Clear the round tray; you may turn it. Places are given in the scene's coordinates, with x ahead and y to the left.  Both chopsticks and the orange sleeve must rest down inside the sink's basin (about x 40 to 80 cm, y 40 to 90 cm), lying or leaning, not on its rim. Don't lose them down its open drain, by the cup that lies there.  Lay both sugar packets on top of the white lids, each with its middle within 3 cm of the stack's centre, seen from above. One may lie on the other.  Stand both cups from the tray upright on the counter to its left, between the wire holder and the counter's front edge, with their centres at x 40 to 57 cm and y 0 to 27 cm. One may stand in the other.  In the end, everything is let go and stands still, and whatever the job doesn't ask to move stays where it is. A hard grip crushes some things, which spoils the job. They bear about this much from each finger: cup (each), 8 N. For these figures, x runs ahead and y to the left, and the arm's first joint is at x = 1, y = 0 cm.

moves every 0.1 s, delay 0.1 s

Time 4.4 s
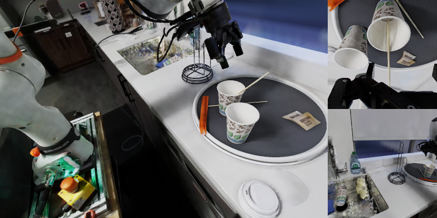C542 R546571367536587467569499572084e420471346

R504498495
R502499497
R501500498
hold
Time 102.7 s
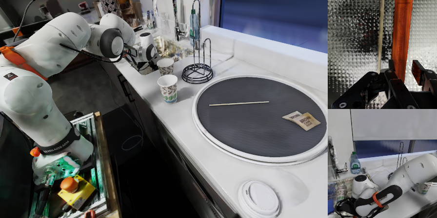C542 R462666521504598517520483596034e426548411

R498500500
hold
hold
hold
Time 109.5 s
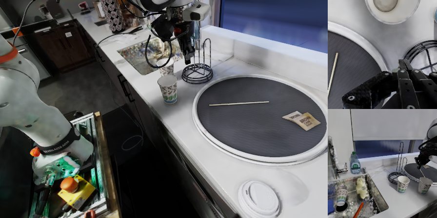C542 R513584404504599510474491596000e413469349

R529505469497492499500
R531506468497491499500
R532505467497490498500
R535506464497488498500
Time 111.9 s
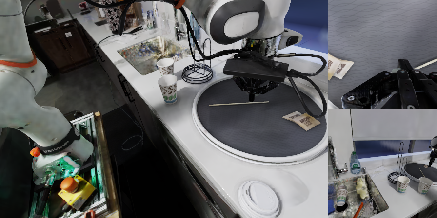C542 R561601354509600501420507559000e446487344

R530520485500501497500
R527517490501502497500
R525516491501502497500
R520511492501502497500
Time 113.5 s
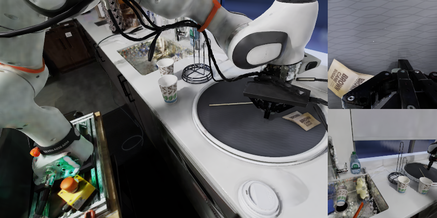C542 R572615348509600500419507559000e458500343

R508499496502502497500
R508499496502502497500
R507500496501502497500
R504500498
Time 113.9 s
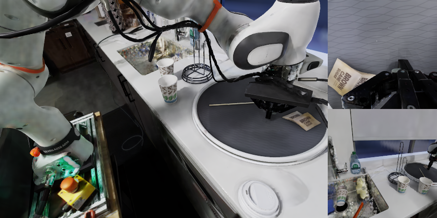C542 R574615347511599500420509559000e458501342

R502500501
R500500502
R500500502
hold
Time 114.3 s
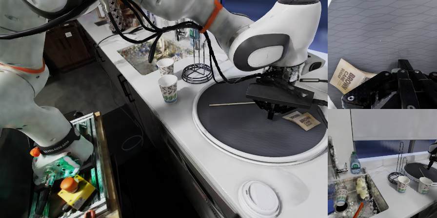C542 R575615346512599501420509560000e458501342

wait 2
R499505501
R499510501
R499514501
R499516501
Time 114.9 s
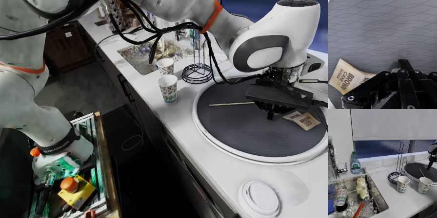C542 R575616347512599501420509560000e458501342

R495512499500500501500
R490509498
R479509497500500504500
R469509496500500506500
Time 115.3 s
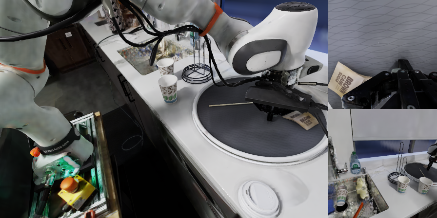C542 R575617347513599501420510560000e459502342

R458509497499500508500
R452509499499500509500
R452509501499500509500
R453508504499500509500
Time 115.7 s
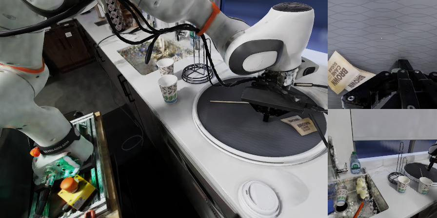C542 R571617346510599501420508560000e457500342

R457508506499500509500
R461508507499500508500
R465508507499500507500
R468508506499500506500
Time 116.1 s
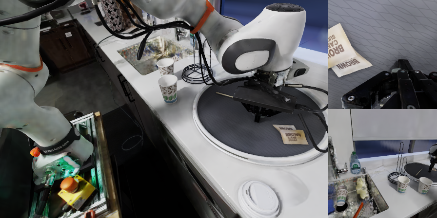C542 R565617347507600501420505560000e455497342

R472508505499500506500
R473508505499501506500
R474507505499501506500
R474507506498501506500
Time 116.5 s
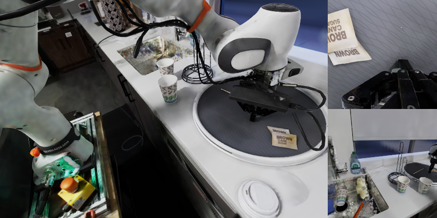C542 R561617349505600501419503559000e454495342

R475507505498501505500
R477507503498501505500
R480507502498501505500
R482507500498501504500
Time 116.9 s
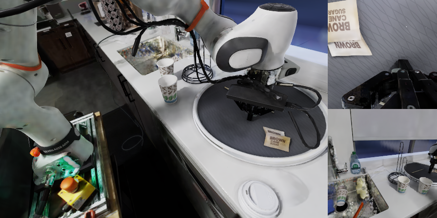C542 R559618350503600501419502559000e453494343

R483507500498502504500
R483507499498502504500
R483507499498501504500
R483507499498501504500
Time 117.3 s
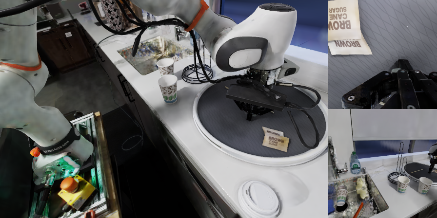C542 R559618350503600501419502559000e453494343

R483495498498501504500
R484483497498501504500
R491479484498500504540
R499475472498498503540
R501478469498498503540
R506482461498496503540
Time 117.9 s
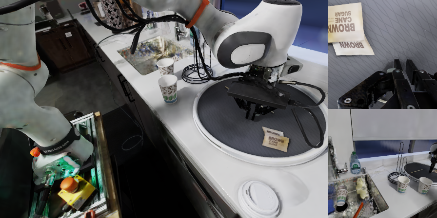C542 R559614347502600501419501559016e452493342

R509486459498495503540
R511489460498495502540
R509493469498496502540
R508496474498496503534
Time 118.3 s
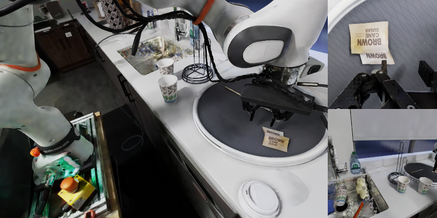C542 R563610337502600501418501557054e453494338

R507498478499496503525
R507497480499496503516
R506497480499497503507
R504497482499497503500
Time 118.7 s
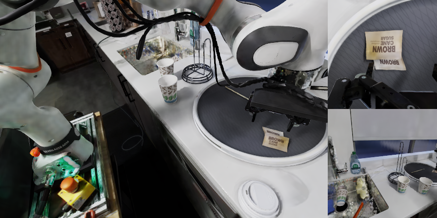C542 R565609331502600501416501554084e454496336

R503497485499497503500
R503498487499498502500
R503498488499498502500
R502497487499498502500
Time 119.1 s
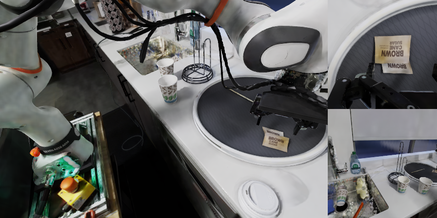C542 R567608328502600501415501553084e455497335

R501497488499498503500
R499498491499498503500
R498498493499498503500
R498499495499499503500
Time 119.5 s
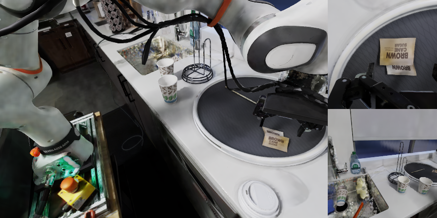C542 R568608326502600501415501552084e456498334

R497499495499499503500
R497499495
R498499495
R499499496
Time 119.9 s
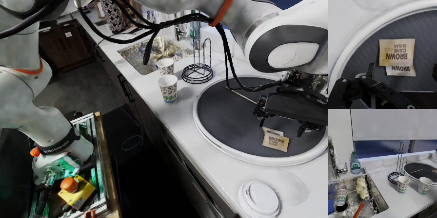C542 R568608325500600501415500552084e456498334

R499499497
hold
hold
hold
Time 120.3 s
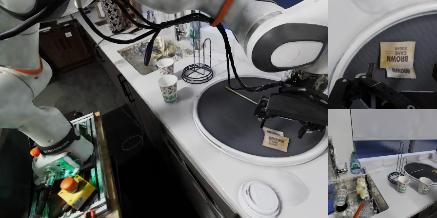C542 R568608324499600500414499552084e456499334

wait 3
R500510499
R500518498
R500523497500499499500
R501524497
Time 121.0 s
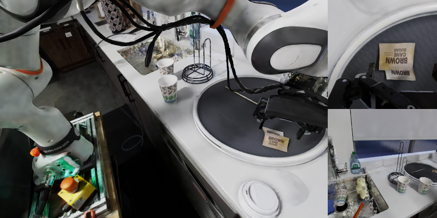C542 R567610324498600500414498551084e457500333

R503521497
R503516498
R503513499
R503510499
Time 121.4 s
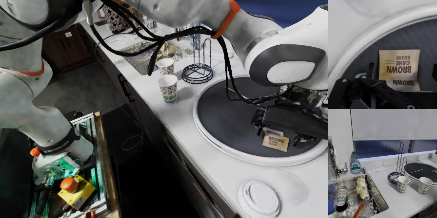C542 R567616323498600500414498551084e459502333

R503510500
R503510500
R503509500
R503507500
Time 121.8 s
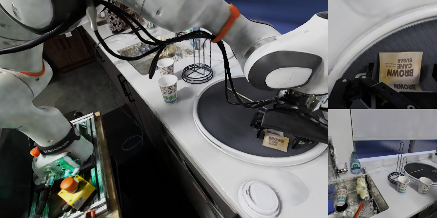C542 R567619323498600500414498551084e459503333

R503504499
R503502499
R503501499
R501501500500499498460
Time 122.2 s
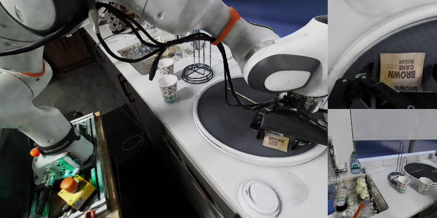C542 R568620323499600500414499551084e460504333

R500501500500499499460
R498501500500500500462
R495503502500500501472
R494506501500500502483
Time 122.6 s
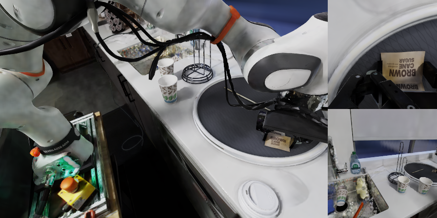C542 R569619323502600500414501550058e460504332

R493507500500500502488
R493507500500500502488
R493507500500500502488
R493507500
R493507500
R493507500
R493507500
R493507500
R493507500
R493507500
R493507500
R493507500
R493507500
R493507500
R493507500
R493493499
R493478499
R489470494500503502490
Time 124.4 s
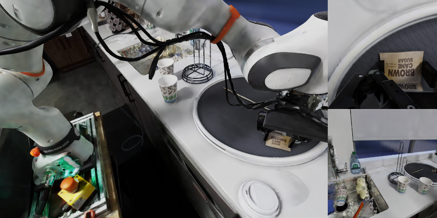C542 R570618323502600500414501550056e459503332

R485462490500506502490
R476468480500513503490
R467477472500520503490
R460487466500525503490
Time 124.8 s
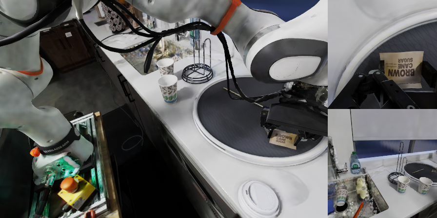C542 R569611319502600500416502555056e457499331

R457492464501527503490
R466494476502521502490
R468493477502522500490
R468493477502524500490
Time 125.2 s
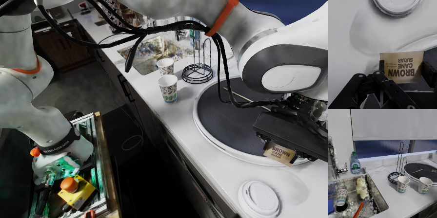C542 R560610308499600499429501571056e453495329

R473493483502520500490
R471493480502521499490
R469492476502524499490
R474493482501520499490
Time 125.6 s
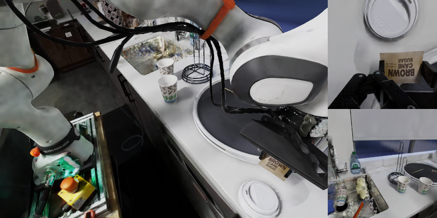C542 R553610300499600499443501582056e450492328

R472492480502521499490
R473493481502521499490
R475493482502520499490
R477497485502518499490
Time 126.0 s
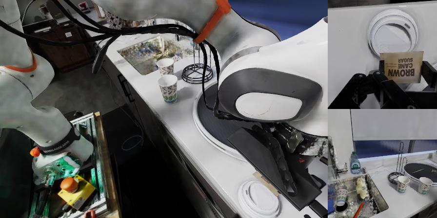C542 R547610292499600499459501591056e447489326

R481500489502515499490
R484502493502513499490
R488504497502510500490
R491504501502508500490
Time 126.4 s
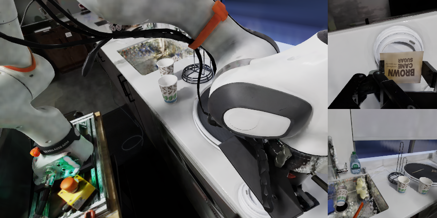C542 R543612287499600499469501595056e446488325

R494505503502506499490
R496506503501505499490
R497505503501505499490
R498506503501505499490
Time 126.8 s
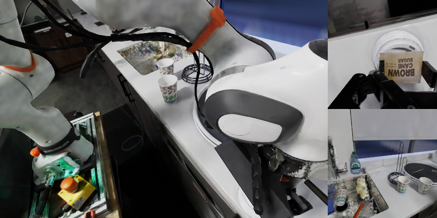C542 R541614287499600499471501596056e446488325

R499506503501505499490
R500505503502504500490
R500503503502504500490
R500501503502504500490
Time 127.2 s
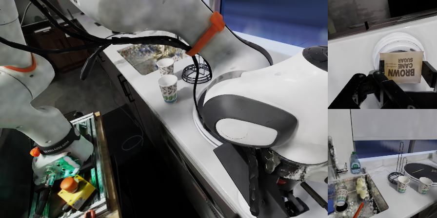C542 R541616286499600499471501596056e446488325

R501499503502504499490
R501499503502504499490
R501499503501504499490
R501499502501503499490
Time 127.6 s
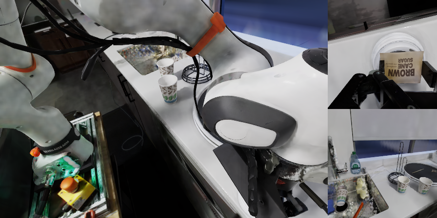C542 R541616287499600500472500596055e447489325

hold
hold
hold
hold
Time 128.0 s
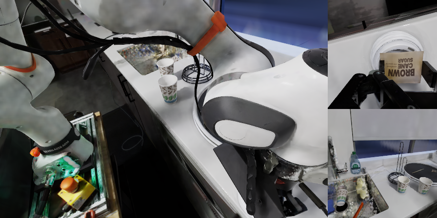C542 R541616287500600501474499597055e447489325

hold
hold
hold
hold
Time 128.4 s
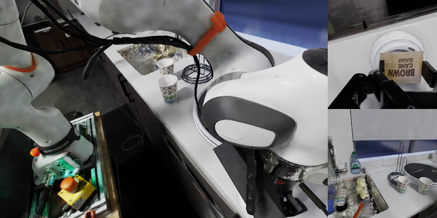C542 R541616287500600500475500597055e447489325

R499499500500500501518
R499499500500500500518
R499500500500500500518
R499500500500500500510
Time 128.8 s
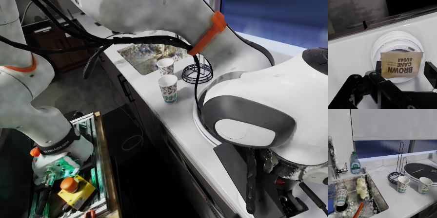C542 R541616287500600500475500597068e447489325

hold
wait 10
R500487502
R502475504
R508474514500507501488
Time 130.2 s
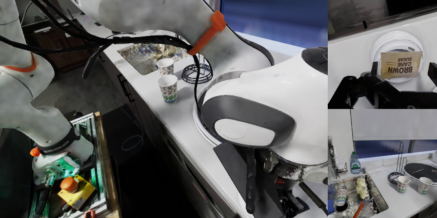C542 R542615287501600500475500597074e446488326

R512478524500514502488
R518487533500520503490
R523494538500522503500
R526499538500523503500
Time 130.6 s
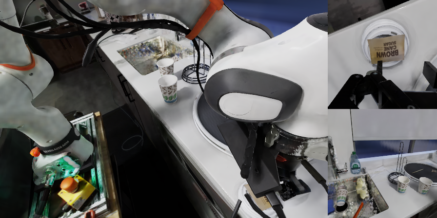C542 R545608295502600500489500599061e445486328

R528502537500524503500
R530504535500524503500
R531506534500524503500
R532506534500524503500
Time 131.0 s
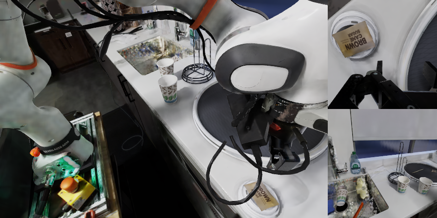C542 R552606308502600500513499599061e447488333

R533506535500525503500
R532506533500523503500
R529506529500520503500
R525506524500517503500
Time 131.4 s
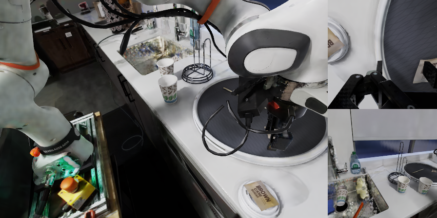C542 R560606319502600500537499593061e451491338

R519507514500512503500
R516507510500510503500
R514506508500509503500
R513506508500508503500
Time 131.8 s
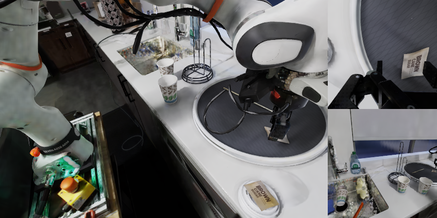C542 R564606325502600500549499587061e453495341

R512506509500507503500
R511506509500506503500
R510506508500505503500
R510506508500505503500
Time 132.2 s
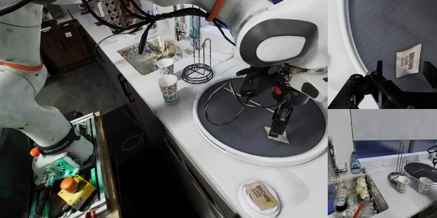C542 R567606328502600500555499584061e455496342

R510506508500505503500
R508506505500504503500
R506506503500502503500
R505507501
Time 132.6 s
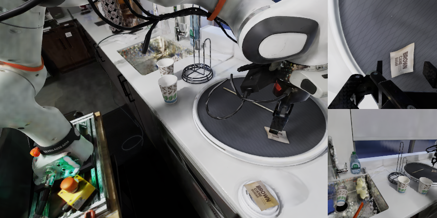C542 R568606330502600500558498581061e455497343

R504506500
R504506499
R503506500
R504505500
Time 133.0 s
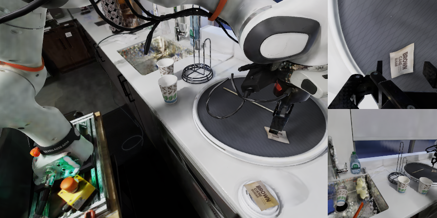C542 R568607330501600501559499581061e456498343

R505503500
R504501500
R502499500
hold
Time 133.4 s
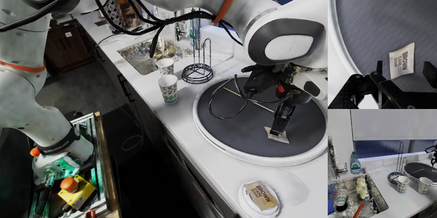C542 R569608330499600500559500581061e458501343

hold
hold
hold
R498500500
R498500500
R498500500
R498500500
R498500500
R498500500
R498500500
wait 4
R500498500
R503508501500498499500
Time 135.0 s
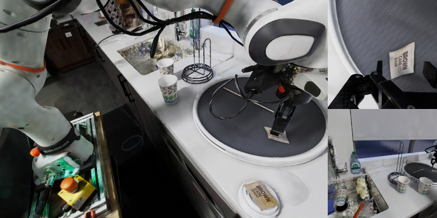C542 R569608330499600500559500581061e458501343

R505516502500497499500
R507522503500496499500
R510524503500495499500
R511524502500495499500
R511522501500495498500
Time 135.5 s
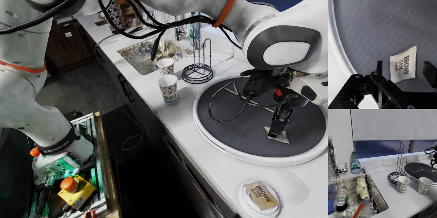C542 R568612331498600500558501581061e459502343

R512519500500496498500
R512514500500497498500
R512513500500497498500
R512512501501497498500
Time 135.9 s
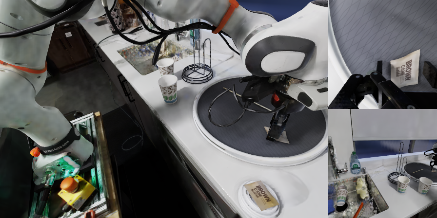C542 R568616331498600500557501582061e460504343

R512513501501497498500
R512515501501497498500
R512513500501497498500
R512511500501497498500
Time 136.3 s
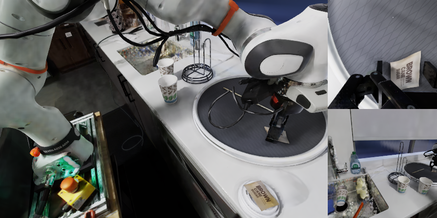C542 R568618331498600500557501582061e460505343

R512508500501497498500
R512507500501497498500
R512506500501497498472
R511506500501497498472
